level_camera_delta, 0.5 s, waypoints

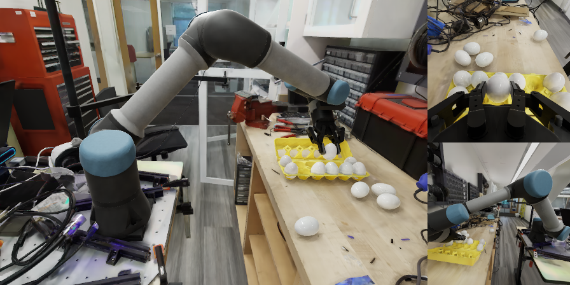R 417 362 697, 2 66 -75, -100 -1 -3, 42. Camera 455, 1 44 90, 100 -2 0

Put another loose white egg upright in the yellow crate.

R500522502497501500488
